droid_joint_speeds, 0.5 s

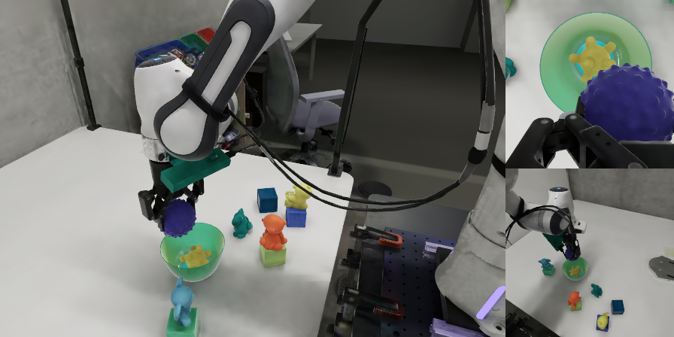R joints -5 32 6 -117 -6 149 32, 596 19 166, 0 1 -100, 44 90 1, 75. Camera 242 520 657, 29 -80 -52, -94 -34 0

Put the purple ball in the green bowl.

[-0.02, 0.25, -0.05, 0.11, -0.01, 0.14, -0.05, 0.60]
